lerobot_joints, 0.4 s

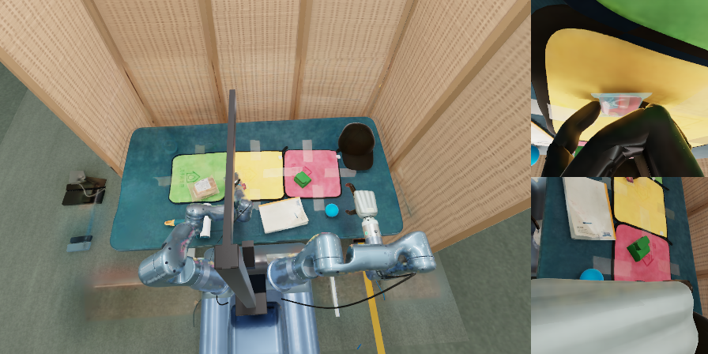R joints -2 -62 1 -96 -93 92 -2, 293 -405 216, 46 48 -74, 86 -2 52, 96, tips -18 78 133, -24 158 136, -35 86 99, -47 84 79, -64 80 72. L joints -76 -126 -43 -50 -3 73 59, 474 50 12, 15 -57 -81, 95 31 -5, 35, tips 28 94 112, 50 127 129, 46 83 83, 57 81 65, 70 83 52. Camera -168 -48 1265, 48 -2 -87, -5 -100 0
{"right_j1.pos": -1.5, "right_j2.pos": -62.3, "right_j3.pos": 0.9, "right_j4.pos": -96.1, "right_j5.pos": -92.8, "right_j6.pos": 92.4, "right_j7.pos": -2.1, "right_grip.pos": 100, "right_thumb_x.pos": -17.6, "right_thumb_y.pos": 78.0, "right_thumb_z.pos": 133.1, "right_index_x.pos": -24.2, "right_index_y.pos": 157.7, "right_index_z.pos": 136.1, "right_middle_x.pos": -34.8, "right_middle_y.pos": 86.0, "right_middle_z.pos": 98.6, "right_ring_x.pos": -46.6, "right_ring_y.pos": 84.2, "right_ring_z.pos": 79.4, "right_little_x.pos": -63.8, "right_little_y.pos": 79.8, "right_little_z.pos": 72.5, "left_j1.pos": -76.3, "left_j2.pos": -125.8, "left_j3.pos": -42.7, "left_j4.pos": -49.8, "left_j5.pos": -2.8, "left_j6.pos": 73.0, "left_j7.pos": 59.4, "left_grip.pos": 36, "left_thumb_x.pos": 27.9, "left_thumb_y.pos": 93.9, "left_thumb_z.pos": 111.5, "left_index_x.pos": 50.3, "left_index_y.pos": 126.9, "left_index_z.pos": 129.4, "left_middle_x.pos": 46.4, "left_middle_y.pos": 83.0, "left_middle_z.pos": 82.9, "left_ring_x.pos": 56.6, "left_ring_y.pos": 81.1, "left_ring_z.pos": 65.3, "left_little_x.pos": 70.1, "left_little_y.pos": 83.2, "left_little_z.pos": 52.2}

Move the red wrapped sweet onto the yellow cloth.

{"right_j1.pos": -1.5, "right_j2.pos": -62.3, "right_j3.pos": 0.9, "right_j4.pos": -96.1, "right_j5.pos": -92.8, "right_j6.pos": 92.4, "right_j7.pos": -2.1, "right_grip.pos": 100, "right_thumb_x.pos": -17.6, "right_thumb_y.pos": 78.0, "right_thumb_z.pos": 133.1, "right_index_x.pos": -24.2, "right_index_y.pos": 157.7, "right_index_z.pos": 136.1, "right_middle_x.pos": -34.8, "right_middle_y.pos": 86.0, "right_middle_z.pos": 98.6, "right_ring_x.pos": -46.6, "right_ring_y.pos": 84.2, "right_ring_z.pos": 79.4, "right_little_x.pos": -63.8, "right_little_y.pos": 79.8, "right_little_z.pos": 72.5, "left_j1.pos": -77.1, "left_j2.pos": -121.0, "left_j3.pos": -41.2, "left_j4.pos": -57.7, "left_j5.pos": -7.1, "left_j6.pos": 77.9, "left_j7.pos": 59.5, "left_grip.pos": 19, "left_thumb_x.pos": 28.4, "left_thumb_y.pos": 93.4, "left_thumb_z.pos": 112.4, "left_index_x.pos": 50.3, "left_index_y.pos": 127.4, "left_index_z.pos": 129.5, "left_middle_x.pos": 46.4, "left_middle_y.pos": 83.0, "left_middle_z.pos": 82.9, "left_ring_x.pos": 56.6, "left_ring_y.pos": 81.1, "left_ring_z.pos": 65.3, "left_little_x.pos": 70.1, "left_little_y.pos": 83.2, "left_little_z.pos": 52.2}
